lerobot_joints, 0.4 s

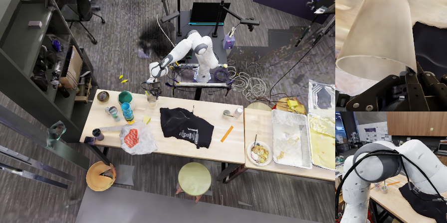R joints -49 13 -19 -127 71 128 -135, 337 -475 129, 69 8 -71, -21 98 -8, 6. Camera 1412 -373 1897, -47 0 -88, 0 100 0
{"j1.pos": -48.8, "j2.pos": 13.4, "j3.pos": -18.9, "j4.pos": -127.3, "j5.pos": 71.1, "j6.pos": 128.5, "j7.pos": -134.8, "grip.pos": 7}

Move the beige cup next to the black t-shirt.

{"j1.pos": -49.4, "j2.pos": 15.6, "j3.pos": -18.7, "j4.pos": -127.2, "j5.pos": 73.3, "j6.pos": 128.8, "j7.pos": -137.3, "grip.pos": 1}
